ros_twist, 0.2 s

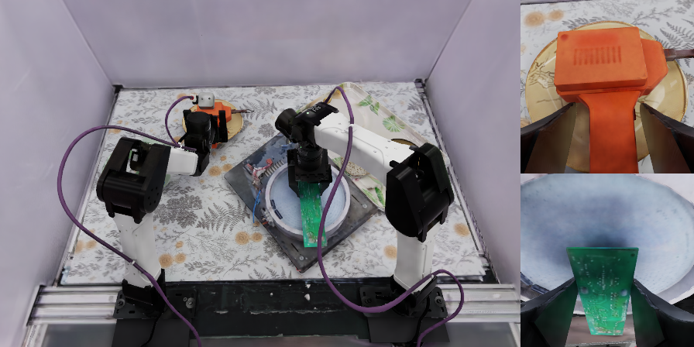R 267 -89 100, 4 -8 -100, 0 -100 8, 54. L 525 199 63, 94 -2 -34, -2 -100 -1, 66. Camera -127 25 847, 51 2 -86, 0 -100 -2

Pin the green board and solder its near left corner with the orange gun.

right_twist: {linear: {x: 0.000, y: 0.000, z: 0.000}, angular: {x: 0.00, y: 0.00, z: 0.00}}
right_gripper: {position: 0.040}
left_twist: {linear: {x: -0.001, y: 0.001, z: -0.009}, angular: {x: -0.01, y: 0.03, z: 0.00}}
left_gripper: {position: 0.026}
